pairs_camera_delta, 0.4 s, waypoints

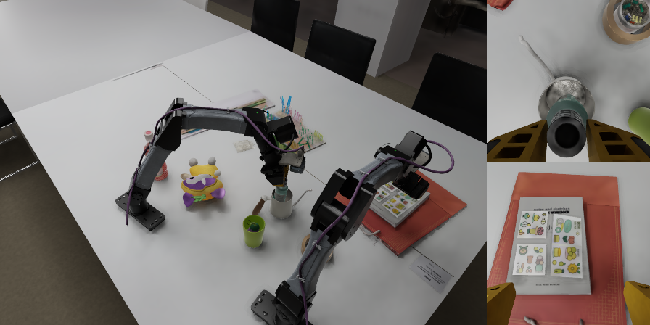R 504 59 1045, 52 27 81, 60 55 -58, 83. L 129 60 1105, 39 78 50, -33 62 -71, 26. Camera 956, 0 -73 -69

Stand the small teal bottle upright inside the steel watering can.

R: position x=+0 y=+0 z=+0 rotation rx=-0.1 ry=+0.0 rz=-0.2 grip=+1 | L: position x=+4 y=+11 z=+12 rotation rx=+0.2 ry=+3.1 rz=-3.4 grip=-11
